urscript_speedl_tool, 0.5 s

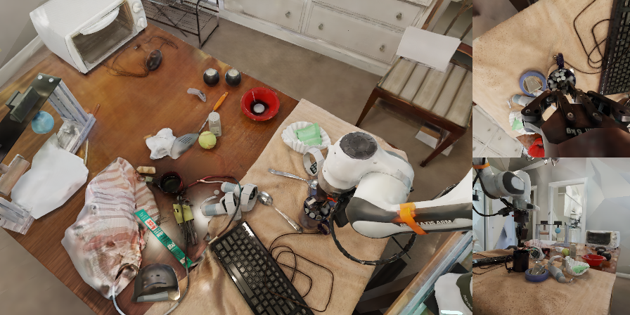R 245 908 322, 1 100 -1, -87 0 -50, 25. Camera 1046, 0 89 46, 100 0 0

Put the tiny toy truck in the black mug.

speedl(in_tool([0.001, -0.001, 0.068, 0.00, 0.00, 0.00]), a=5)
rq_move(255)
